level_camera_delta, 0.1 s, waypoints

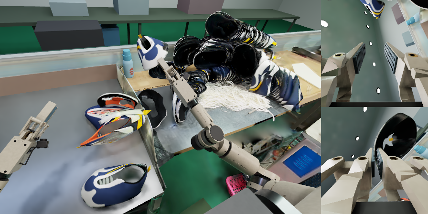R 31 269 521, -59 -37 72, 19 80 57, 5. L -297 348 330, 32 -37 87, -40 78 48, 34. Base. Head -26 45. Camera 631, 6 69 72, 100 -9 0

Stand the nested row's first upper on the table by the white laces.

R477514497477484517495 L499500500500500499501 B500500500 E501500
